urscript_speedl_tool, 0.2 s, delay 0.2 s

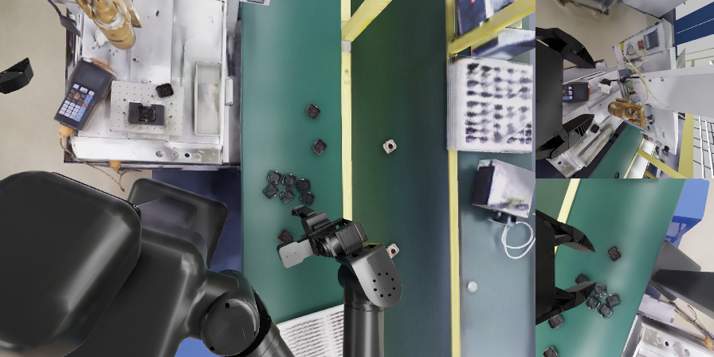R 236 754 -125, -7 100 -2, -37 0 93, 65. L -406 612 268, 40 56 72, 88 -1 -47, 94. Camera 850, 18 98 1, 98 -18 0

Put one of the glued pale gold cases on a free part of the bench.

speedl(in_tool([0.068, -0.043, 0.094, 0.02, -0.13, -0.91]), a=5) # right
rq_move(79) # right
speedl(in_tool([0.000, 0.000, 0.000, 0.00, 0.00, 0.00]), a=5) # left
rq_move(0) # left
